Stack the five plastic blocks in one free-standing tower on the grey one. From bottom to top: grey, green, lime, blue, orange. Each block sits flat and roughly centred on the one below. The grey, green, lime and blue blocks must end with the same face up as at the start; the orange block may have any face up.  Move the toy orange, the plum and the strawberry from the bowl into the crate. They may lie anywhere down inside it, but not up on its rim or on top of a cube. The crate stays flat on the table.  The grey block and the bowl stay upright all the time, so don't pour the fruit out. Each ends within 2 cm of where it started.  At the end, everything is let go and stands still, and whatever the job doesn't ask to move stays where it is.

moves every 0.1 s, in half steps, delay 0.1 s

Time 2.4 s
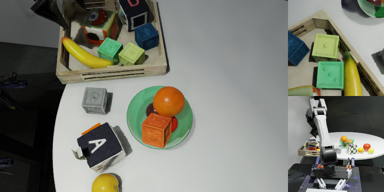C564 R453599352561575474456504410072

R497542506492508509500
R491542502492508511500
R490542500492506511500
R494538501492506509500
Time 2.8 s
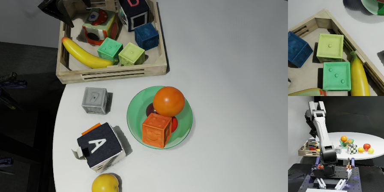C564 R455601354560575472453504412072

R494538499492506509500
R496538499492506509500
R492536499492504509500
R487534494492504511500
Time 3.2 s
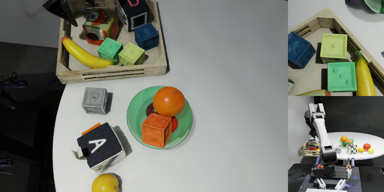C564 R457603356559575472452505413072

R484532489490502510500
R486530489492502509500
R486530489492502509500
R486530489492502509500
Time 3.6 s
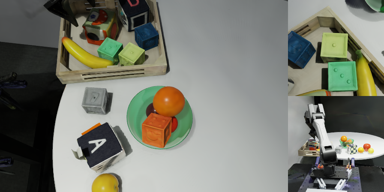C564 R457603356559576471451504413072

R486530489492502509500
R489522492493502507500
R494510497
hold
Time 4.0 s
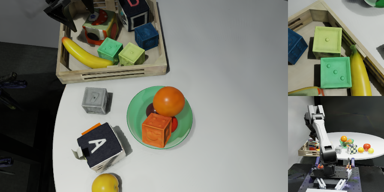C564 R455607355555577468450499413072

R504490503
R506490503
R504492501
R504492503
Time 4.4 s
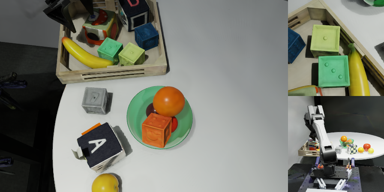C564 R455607355555577467450498413072

R504494503
R504494503
R502496500
R502496500
R502496500
R502496500
R502496500
R502496500
R502496500
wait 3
R523504484500496500500
R547510466498494502500
R544512470
